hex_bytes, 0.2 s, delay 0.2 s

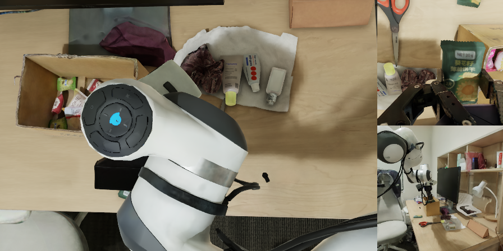R -168 686 136, -14 97 19, -99 -15 6, 50. Camera 868, -15 97 17, 99 15 0

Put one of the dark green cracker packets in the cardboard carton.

7B69568367FA8027F86F9
